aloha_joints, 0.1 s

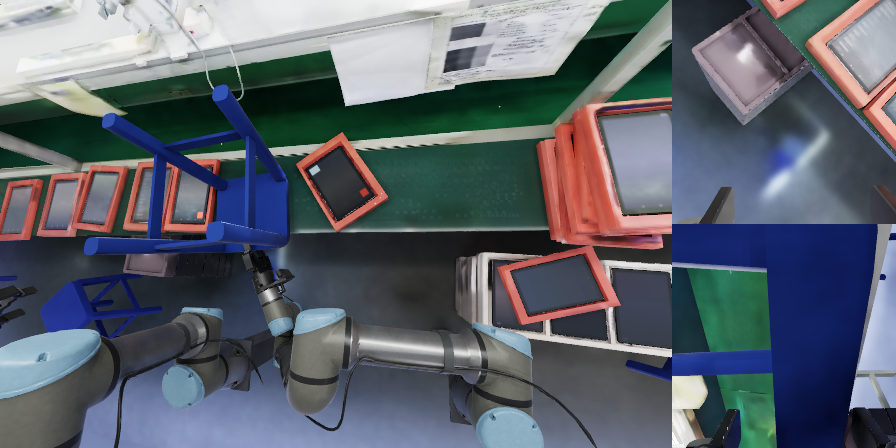R joints -4 -168 -69 58 30 88, 412 335 31, 90 43 0, 0 0 -100, 76. L joints 0 -80 -100 -86 72 41, 216 837 336, 34 7 -94, 71 -67 20, 88. Camera 312 -187 900, 19 23 -95, 3 -97 -23
[0.001, -1.397, -1.745, -1.503, 1.256, 0.718, 1.00, -0.063, -2.924, -1.210, 1.019, 0.531, 1.544, 0.86]

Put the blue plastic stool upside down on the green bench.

[0.001, -1.397, -1.745, -1.503, 1.256, 0.718, 1.00, -0.042, -2.908, -1.252, 1.047, 0.509, 1.542, 0.87]
